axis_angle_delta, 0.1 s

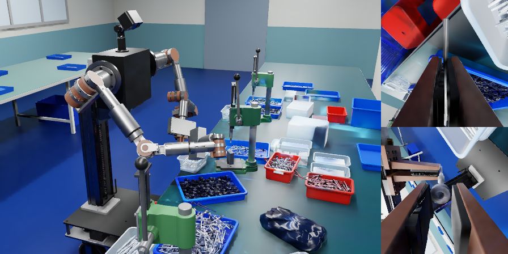R 360 -124 172, -70 52 -49, 15 -56 -81, 14. L 301 -65 142, 14 -58 -80, 71 63 -32, 2. Camera 941 -1677 885, -32 88 -34, 94 34 0

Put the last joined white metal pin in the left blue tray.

right position: 0.1 0.1 -0.1; gripper: 1.4
left position: 0.0 0.0 0.0; gripper: 0.0
